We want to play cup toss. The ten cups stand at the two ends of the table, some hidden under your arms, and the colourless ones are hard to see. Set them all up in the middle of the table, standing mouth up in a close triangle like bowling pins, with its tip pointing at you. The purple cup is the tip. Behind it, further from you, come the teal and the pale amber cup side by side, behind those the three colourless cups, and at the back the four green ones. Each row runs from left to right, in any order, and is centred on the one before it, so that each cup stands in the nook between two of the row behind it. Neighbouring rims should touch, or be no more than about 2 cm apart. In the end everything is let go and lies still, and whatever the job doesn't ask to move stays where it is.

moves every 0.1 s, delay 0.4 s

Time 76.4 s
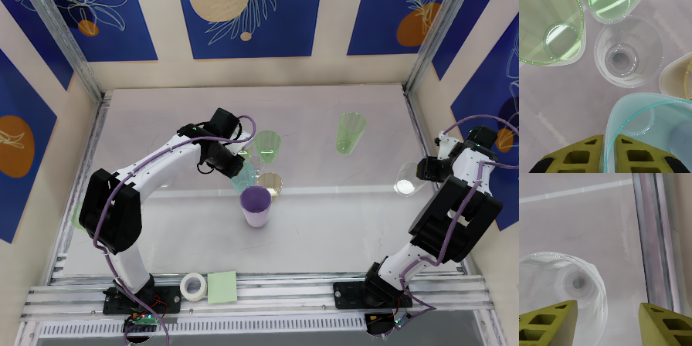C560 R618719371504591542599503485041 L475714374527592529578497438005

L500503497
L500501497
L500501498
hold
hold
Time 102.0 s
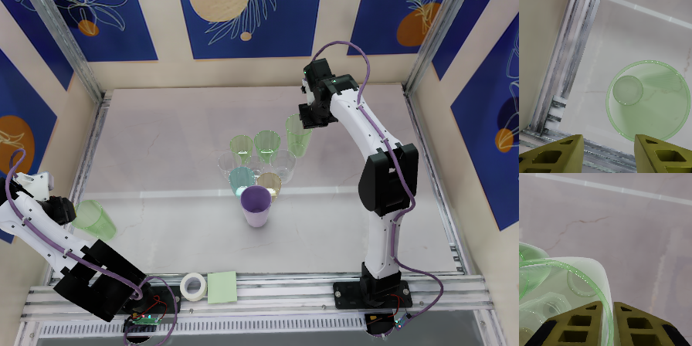C560 R532704406493592538598500518006 L371695328488593536593498535036

R498518497497500502496 L494512510
R499517497497500501496 L496513508
R499517497497500501496 L497512508
R499514498497500502496 L497512507
R499515497497500502496 L497512507
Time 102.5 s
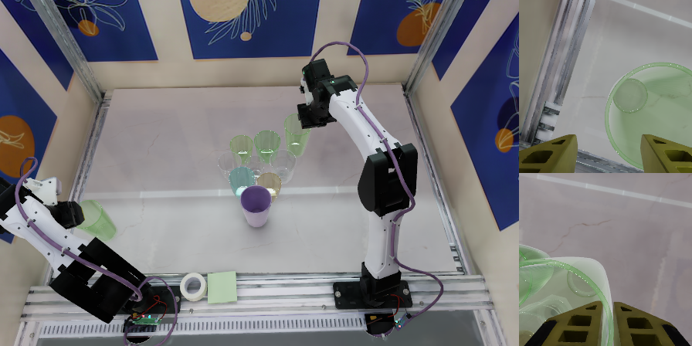C560 R531704407492592539598500519006 L370703329488593536594498535040

R499515497497500501496 L497511506
R499516496497500501496 L497511506
R499516496497500501496 L498513505
R499516496497501501496 L498514505497499499500
R499513497497501502496 L499511504497499499500
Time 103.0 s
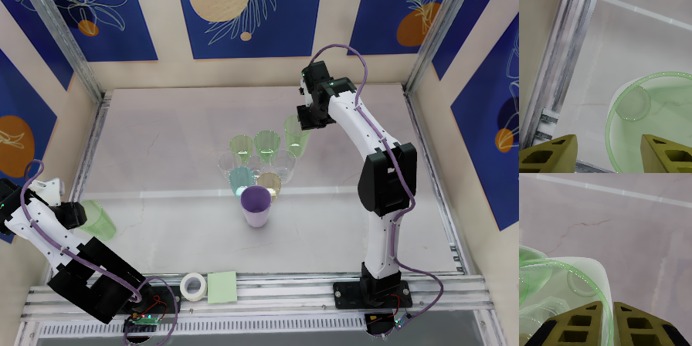C560 R531706407492592539598500519006 L370706331487592537594499535040

R499511497497500502496 L498508503
R499511497 L498507502497498499500
R499511497 L498507501497499499500
R499511497 L499507501497499499500
R499510497 L499507500497499499500
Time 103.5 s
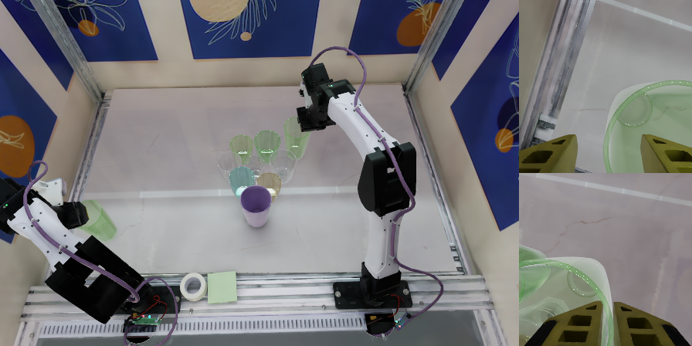C560 R531707407493592538598500518006 L370709332487592538594499535040

R499508497 L499506500497499499500
R500506499 L499504500
R501504500
R501503500
R500502500
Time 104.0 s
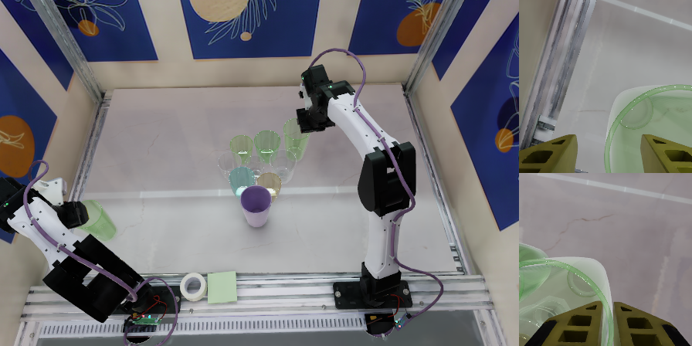C560 R531709406492592537598501519006 L369709333488592537594498535040

R500503500
R501503500
R501502500
R500502500
R500502500
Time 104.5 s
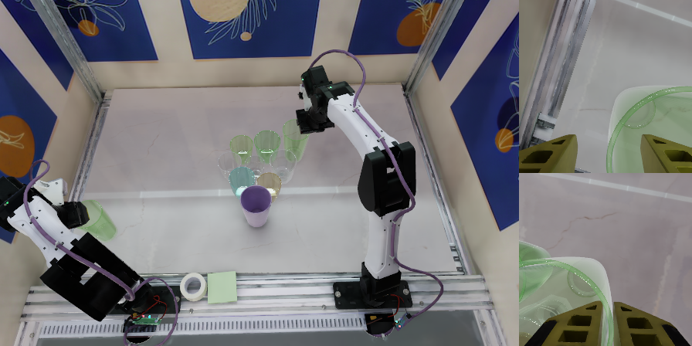C560 R530709406490593536598503519006 L369710333488593535593499536040

R500502500
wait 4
R501499500501500499521 L500499500500500500460
R501499500500500499521 L500499500500500500460
R501499500500501499515 L500499500500500500482
L500499500500500500494
R501498500 L500498500500500500494
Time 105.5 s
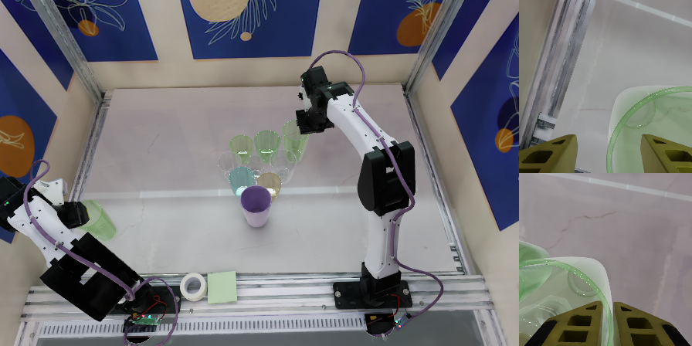C560 R530710406491593536598503519006 L369710333488593535593499536040

R501497500 L500496500500500500495
R502491497 L501488501
R503486495 L502481502
R504475491 L512473510500501500495
R505464486 L522471516500502500495
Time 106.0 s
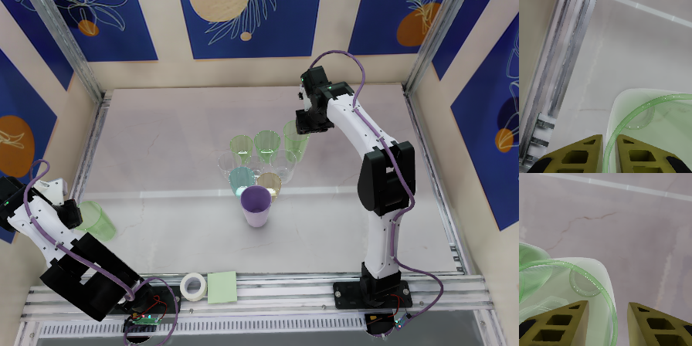C560 R530710406491593536598503518026 L369710333488593535593499536006

R507460480502498501500 L532479521499503498495
R510460474504495502500 L535485522499502498495
R511459468506493502500 L534489522499500498495
R508466472505493502500 L523490514
R508471474506491503500 L520491515500497499495
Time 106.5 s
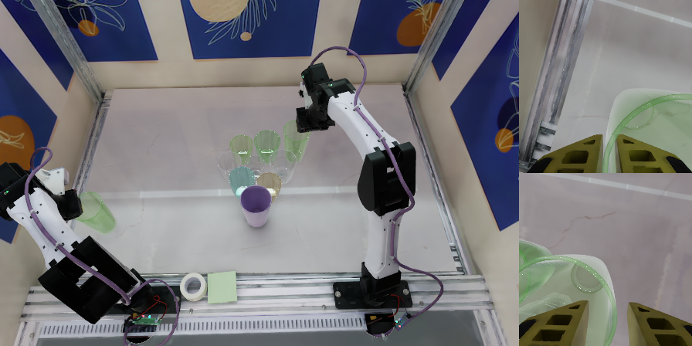C560 R530707405491593536598503518026 L372704338488592537595500531006

R509478473506490503500 L521492519500499500495
R510480469507488504500 L528493525500501500495
R506476479509489504500 L521493521
R503472483512488505500 L519493522501499500495
R502475484513487505500 L519491525502500501495
